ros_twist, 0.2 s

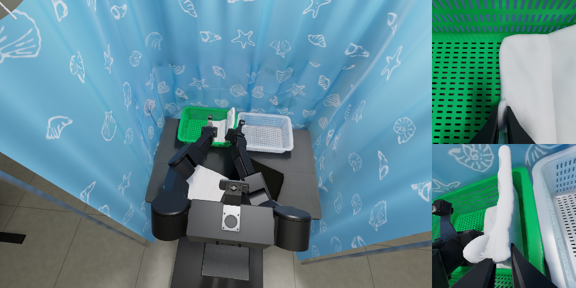R 597 7 155, 79 27 -55, 1 -91 -42, 16. L 661 140 36, 58 3 -82, 2 -100 -2, 9. Camera -161 42 1257, 51 3 -86, 9 -100 2

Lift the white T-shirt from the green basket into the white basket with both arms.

right_twist: {linear: {x: 0.000, y: -0.004, z: 0.013}, angular: {x: 0.02, y: -0.01, z: 0.02}}
right_gripper: {position: 0.000}
left_twist: {linear: {x: 0.002, y: 0.010, z: 0.047}, angular: {x: -0.09, y: 0.00, z: -0.03}}
left_gripper: {position: 0.000}
